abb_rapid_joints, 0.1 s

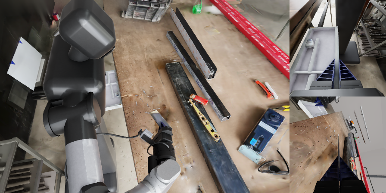R joints -17 -78 37 -105 25 -47 -80, 310 -135 95, 11 95 -31, 52 21 83, 4. L joints 10 92 -73 -95 3 -48 93, -11 300 -70, 4 -80 -60, -100 -5 1, 14. Camera 151 -557 871, 11 61 -79, 98 -18 0
T_ROB_R: MoveAbsJ [-16.6,-77.7,36.8,-104.9,25.0,-47.1,-79.7], vmax, fine, tool0;
T_ROB_R: g_MoveTo 3.9;
T_ROB_L: MoveAbsJ [9.5,91.6,-73.1,-95.3,2.9,-48.1,92.7], vmax, fine, tool0;
T_ROB_L: g_MoveTo 13.8;

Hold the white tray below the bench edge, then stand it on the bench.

T_ROB_R: g_MoveTo 0.0;
T_ROB_L: MoveAbsJ [9.0,91.7,-72.9,-95.1,2.8,-48.3,92.1], vmax, fine, tool0;
T_ROB_L: g_MoveTo 0.0;
